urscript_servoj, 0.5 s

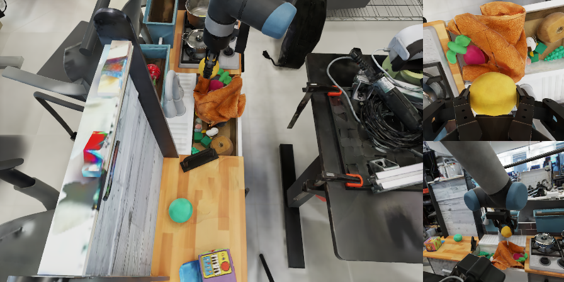R joints -204 -50 104 -154 -86 164, 648 -121 243, 17 0 -98, 12 99 2, 54. Camera 600 450 886, 3 -44 -90, -100 -7 0
servoj([-3.5563, -0.8668, 1.8135, -2.6797, -1.4994, 2.8577])
rq_move(92)

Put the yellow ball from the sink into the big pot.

servoj([-3.8084, -0.7788, 1.7824, -3.0278, -1.4346, 2.8631])
rq_move(212)
